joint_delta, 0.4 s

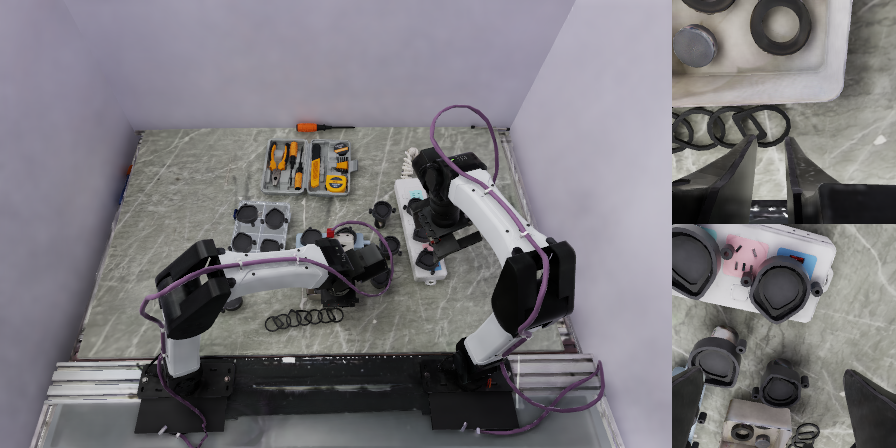R joints 17 91 79 -78 15 88, 267 -235 139, 6 -24 -97, -95 -32 2, 88. L joints -66 108 77 -52 -16 -66, 160 -25 51, 31 -2 -95, 1 -100 3, 18. Camera -185 -1 953, 52 -2 -85, -2 -100 1

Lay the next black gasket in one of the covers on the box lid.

R500500500500500500501 L491536540457524478499
